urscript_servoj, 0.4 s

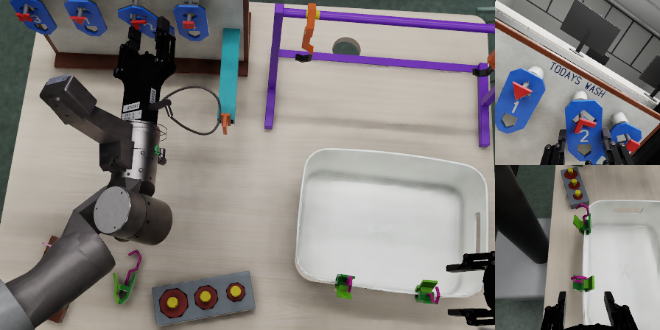R joints 77 94 -120 -108 29 -16 49, 214 -265 153, -3 69 -73, 100 0 -4, 49. L joints -10 31 52 -93 -54 -35 35, 529 174 219, 100 2 1, 1 -84 54, 44. Camera 124 9 975, 28 2 -96, 7 -100 0
servoj([1.3399, 1.6407, -2.0894, -1.8851, 0.5127, -0.2779, 0.8511]) # right
rq_move(76) # right
servoj([-0.1796, 0.5359, 0.9016, -1.6168, -0.9376, -0.6154, 0.6189]) # left
rq_move(97) # left

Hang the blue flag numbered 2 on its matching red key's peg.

rq_move(75) # right
servoj([-0.1890, 0.5584, 0.9121, -1.5946, -0.6987, -0.4551, 0.7386]) # left
rq_move(137) # left
